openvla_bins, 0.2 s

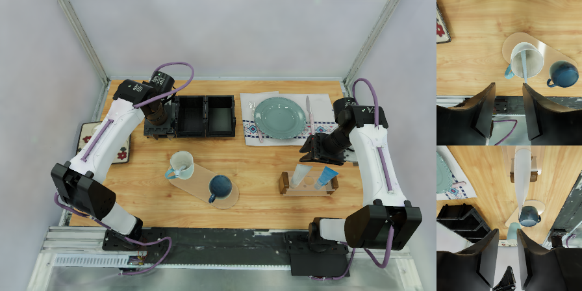R 270 31 821, -17 41 89, -14 89 -44, 25. L -174 -33 844, 1 18 98, 100 1 -1, 40. Camera 947, -1 -51 -86

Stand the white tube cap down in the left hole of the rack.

126 117 129 144 137 111 76 128 128 128 128 128 128 121
